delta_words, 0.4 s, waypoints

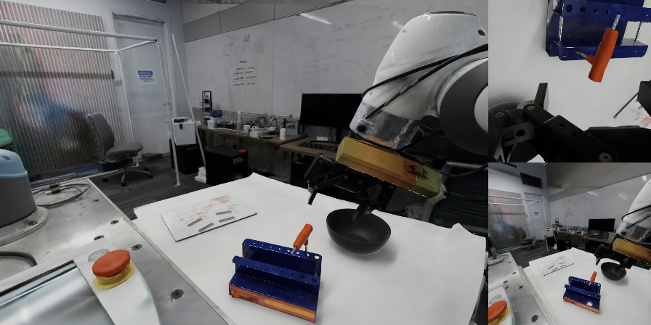R 170 245 422, -26 94 20, -92 -31 24, 88. Camera 458, -1 31 95, 100 2 0

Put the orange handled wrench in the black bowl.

R left 30 down 27 away 12 tipaway 4 cw 17 tipleft 8
